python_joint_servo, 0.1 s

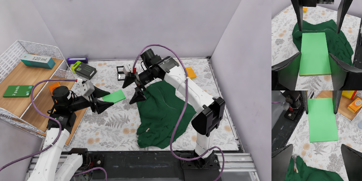R joints 36 110 115 -63 -65 -54, 256 62 298, -36 86 -37, 92 38 -2, 92. L joints -2 49 44 -6 64 7, 232 146 301, 40 -91 -9, -91 -41 4, 56. Camera -121 7 903, 55 2 -84, 0 -100 -3
right.servo_j([0.636, 1.929, 2.006, -1.098, -1.136, -0.951])
right.gripper.move(0.092)
left.servo_j([-0.038, 0.849, 0.762, -0.101, 1.115, 0.119])
left.gripper.move(0.056)

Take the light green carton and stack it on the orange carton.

right.servo_j([0.660, 1.957, 2.033, -1.039, -1.097, -0.888])
left.servo_j([-0.071, 0.865, 0.741, -0.028, 1.111, 0.126])
left.gripper.move(0.015)
